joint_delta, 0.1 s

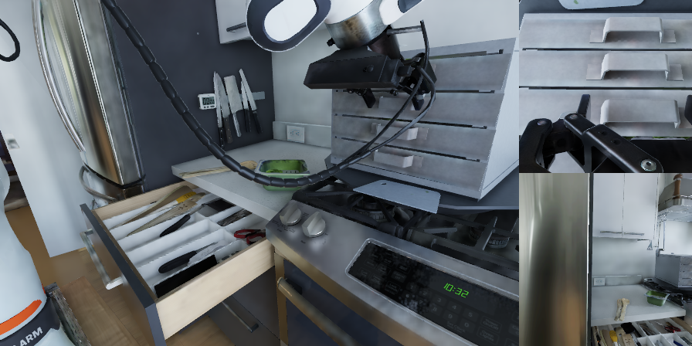R joints -9 -2 -20 -120 35 156 -48, 612 -319 270, 66 -11 -75, 17 99 0, 88. Camera 60 -500 339, 66 67 -33, 69 -72 -7

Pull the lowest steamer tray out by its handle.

R503486502447507522481499
